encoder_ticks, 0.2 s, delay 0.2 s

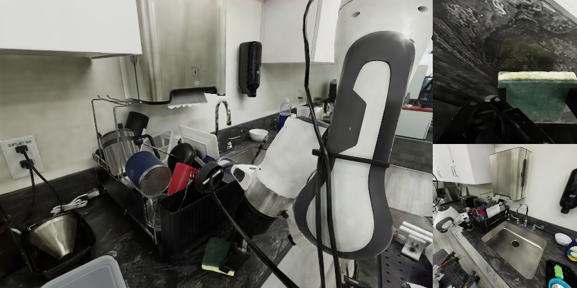R joints 24 26 15 -149 34 201 -23, 435 259 33, 38 17 -91, -39 92 1, 67. Camera 246 562 428, 55 -77 -34, -82 -58 -1
2318,2341,2224,350,2435,4340,1791,67

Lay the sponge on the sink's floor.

2456,2255,2227,259,2767,4375,1969,65
